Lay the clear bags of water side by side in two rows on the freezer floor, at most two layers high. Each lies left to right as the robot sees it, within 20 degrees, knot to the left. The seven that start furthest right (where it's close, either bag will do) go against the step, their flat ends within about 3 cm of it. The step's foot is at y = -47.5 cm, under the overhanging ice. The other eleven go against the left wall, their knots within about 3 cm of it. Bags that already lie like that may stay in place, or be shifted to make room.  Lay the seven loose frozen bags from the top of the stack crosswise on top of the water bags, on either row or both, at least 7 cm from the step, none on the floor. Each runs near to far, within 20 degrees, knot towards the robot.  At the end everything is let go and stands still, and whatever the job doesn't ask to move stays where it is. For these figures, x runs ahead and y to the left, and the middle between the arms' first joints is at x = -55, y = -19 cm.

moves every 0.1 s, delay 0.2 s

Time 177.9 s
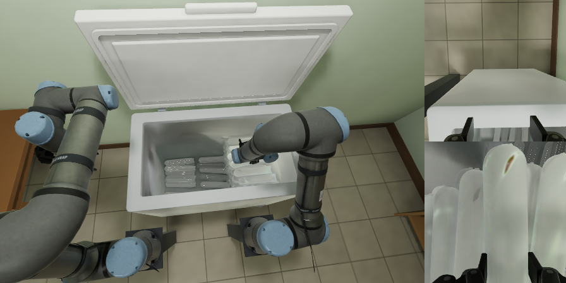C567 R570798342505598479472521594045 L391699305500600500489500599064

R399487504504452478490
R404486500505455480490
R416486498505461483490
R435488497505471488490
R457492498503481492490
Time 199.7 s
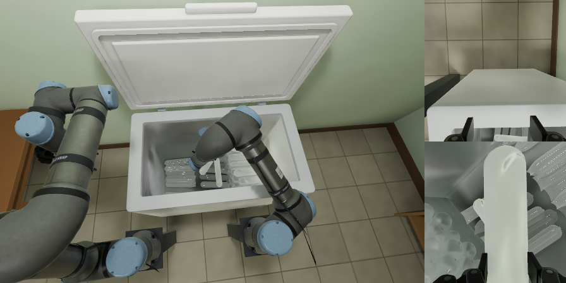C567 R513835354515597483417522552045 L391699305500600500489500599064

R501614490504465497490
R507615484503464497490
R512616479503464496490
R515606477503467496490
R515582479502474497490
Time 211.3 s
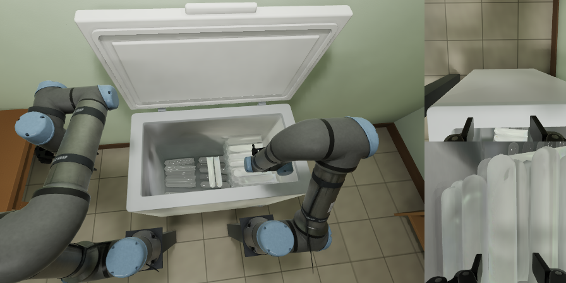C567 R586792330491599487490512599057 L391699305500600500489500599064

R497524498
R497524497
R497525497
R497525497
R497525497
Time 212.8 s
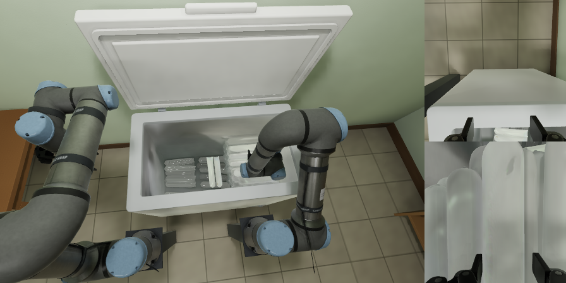C567 R585809328492599487489512599057 L391699305500600500489500599064

R499502497500500500460
R500502497500500500460
R500501498
R500501498500500500460
R500501500500500500460
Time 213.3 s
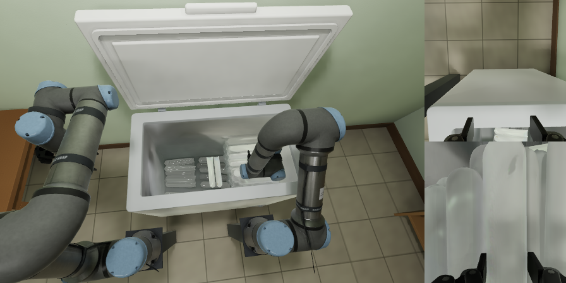C567 R584810327492599487489512599045 L391699305500600500489500599064

R500501500500500500460
R500501500500500500460
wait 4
R500495500
R500489500
R500483500
R500478500
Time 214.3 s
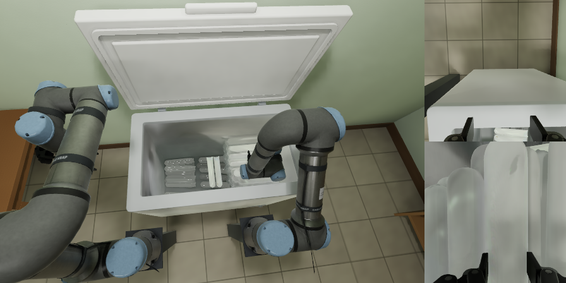C567 R584810327492599487489512599043 L391699305500600500489500599064

R500476501
R500475501
R500477501
R500483500
R500489500
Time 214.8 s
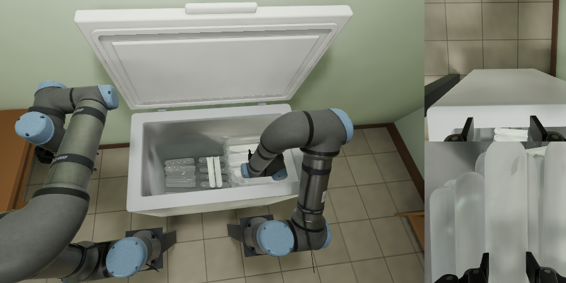C567 R584803327492599487489512599042 L391699305500600500489500599064

R500494500
R500497500
R500498501
hold
hold
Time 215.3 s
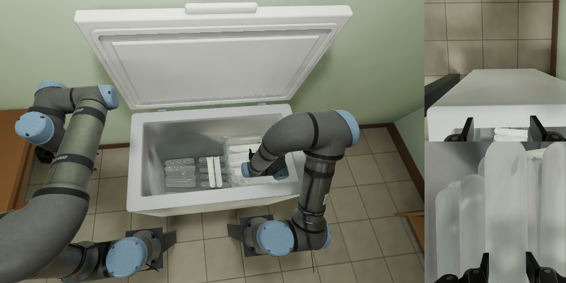C567 R584800327492599487489512599042 L391699305500600500489500599064

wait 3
R496500502500497499490
R486498508501489496490
R471495516502477492490
R453491524504465487490
R435486531506454483490
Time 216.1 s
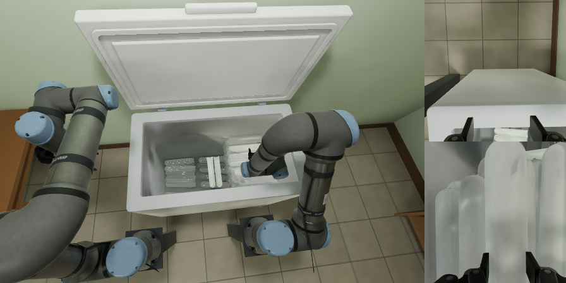C567 R583800328493599487486512598042 L391699305500600500489500599064

R420481534508446481490
R409477534509442480490
R406475530509443481490
R412476523509449483490
R429480516507461487490
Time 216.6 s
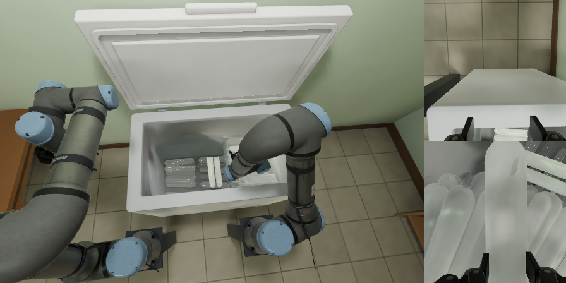C567 R564796337515599495445512583042 L391699305500600500489500599064

R452486509505474491490
R471492505503485495490
R485496502502492497490
R493498501501496499490
R497499500
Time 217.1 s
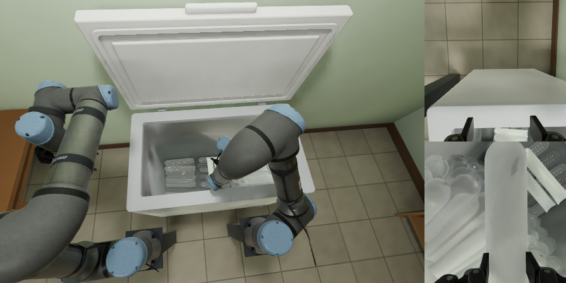C567 R544790341526596510419516557042 L391699305500600500489500599064

hold
hold
hold
hold
hold
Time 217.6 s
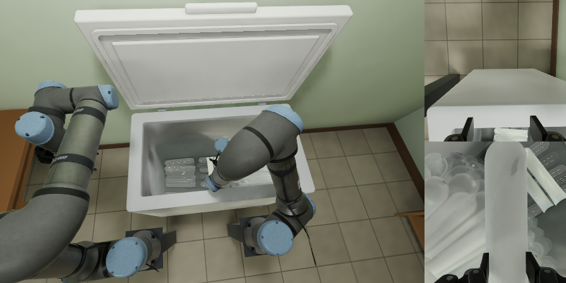C567 R544790341527596511418516555042 L391699305500600500489500599064

R497504502
R488513508499497500490
R475529516497494501490
R459549524496489501490
R445571530494485502490
R434593533493481502490
R428614531492477503490
R443594523493482502490
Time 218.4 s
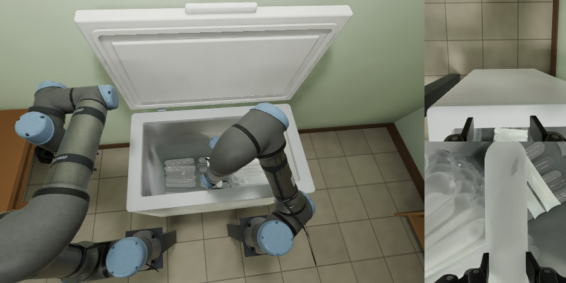C567 R535800347525596510414517548042 L391699305500600500489500599064

R444607517493480503490
R446620510492478503490
R459598506494483502490
R460612500493481503490
R464620493493480503490
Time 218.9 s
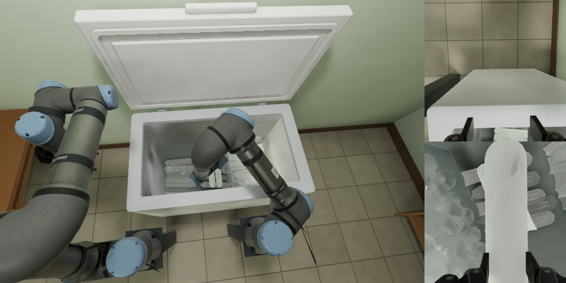C567 R516831354520598508405517527042 L391699305500600500489500599064

R473597492495484502490
R477604486494482502490
R482604481495482502490
R487604477495482503490
R491594476495484503490
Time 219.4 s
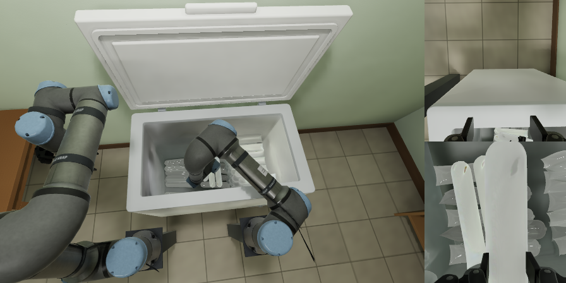C567 R506863353516599505402516508042 L391699305500600500489500599064

R495573480496488502490
R498549485497492501490
R500529490498496501490
R501516494
R501509496
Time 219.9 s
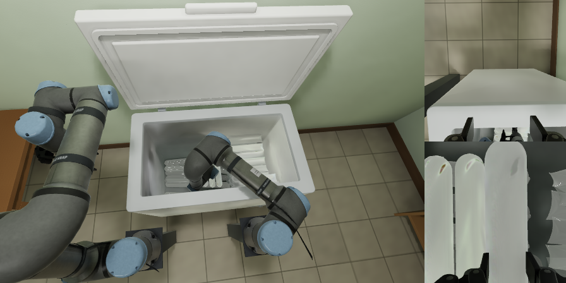C567 R503889348513599503401514492042 L391699305500600500489500599064

R501505498
R501503498
R501502499
hold
hold
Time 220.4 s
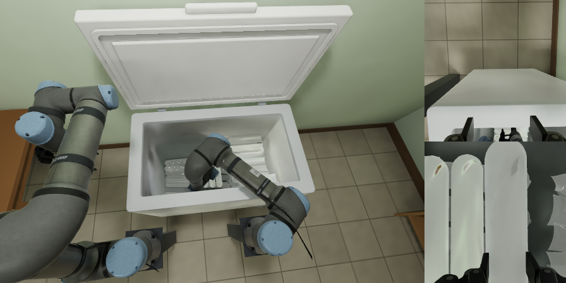C567 R503891347513599503401513491042 L391699305500600500489500599064

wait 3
R501505501
R501511501
R501517502
R502521502
R501519502
R501515501
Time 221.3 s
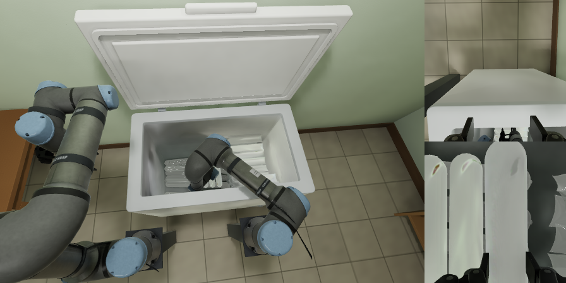C567 R503893347513599503401513491042 L391699305500600500489500599064

R501512501
R501509500
R501508500
R501507500
R501507500
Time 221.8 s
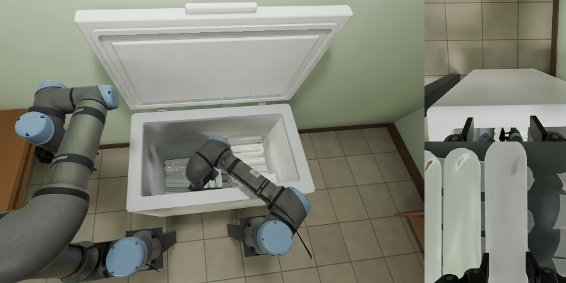C567 R503898347513599503401513491042 L391699305500600500489500599064

R501505500500499500515
R501504500500499500515
R500502500500500500515
R500502500500500499515
R500501500500500499515
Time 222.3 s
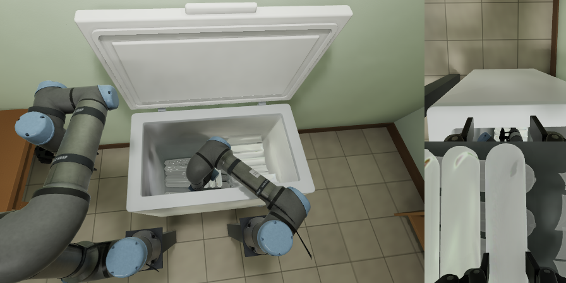C567 R504899347513599503401513491042 L391699305500600500489500599064

hold
hold
hold
hold
hold
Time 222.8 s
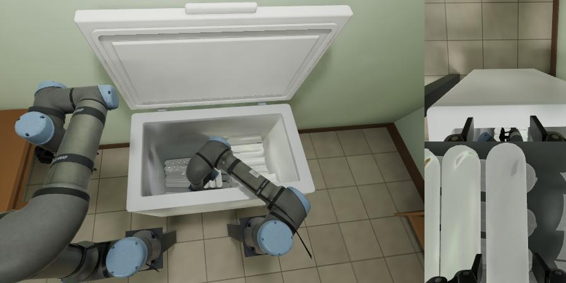C567 R504900347513599503401514491057 L391699305500600500489500599064

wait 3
R500494500
R499488500
R498482500
R495477501
R496480501
R495479501
R495479501
